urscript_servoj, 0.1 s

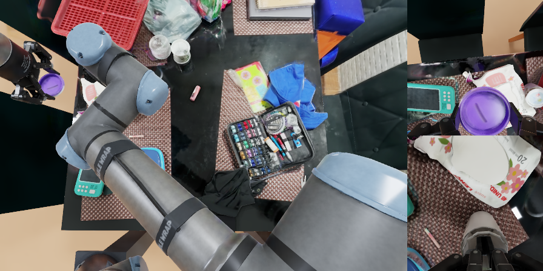R joints -38 -130 -71 -69 90 -8, 557 191 87, 0 0 -100, 86 -50 0, 10. L joints -68 -100 -98 -72 90 -63, 558 390 201, 0 0 -100, 100 -9 0, 67. Camera 330 -17 755, 17 0 -99, 0 -100 0
servoj([-0.6582, -2.2686, -1.2440, -1.2018, 1.5703, -0.1351]) # right
rq_move(224) # right
servoj([-1.1907, -1.7467, -1.7119, -1.2547, 1.5689, -1.1082]) # left
rq_move(61) # left

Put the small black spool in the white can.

servoj([-0.6569, -2.2745, -1.2521, -1.1881, 1.5702, -0.1340]) # right
rq_move(181) # right
rq_move(178) # left
